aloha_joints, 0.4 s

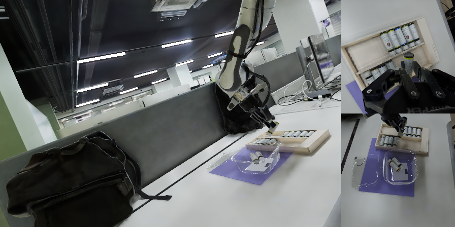R joints -22 39 9 -100 -21 117 -66, 536 -192 102, -38 -16 -91, -84 46 27, 21. Camera 70 572 362, 85 -52 -5, -50 -79 -37
[-0.382, 0.674, 0.153, -1.752, -0.365, 2.039, -1.149, 0.26]

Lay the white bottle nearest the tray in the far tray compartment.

[-0.445, 0.982, 0.147, -1.314, -0.443, 1.856, -1.582, 0.00]
